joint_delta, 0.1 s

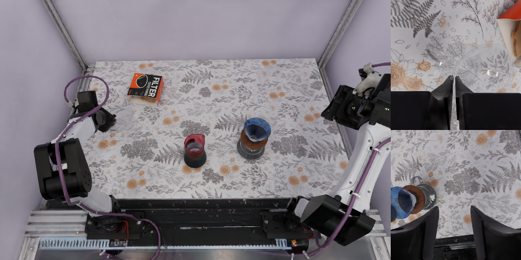R joints -33 69 84 -66 -22 -4, 259 -394 288, 70 0 -71, -24 -94 -24, 47. L joints 11 90 53 -16 0 -42, 376 358 76, 60 11 -79, 66 -63 41, 4. Camera -181 9 953, 51 2 -86, 0 -100 -2

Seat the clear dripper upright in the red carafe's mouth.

R500500500500500500499 L497472551421501500496
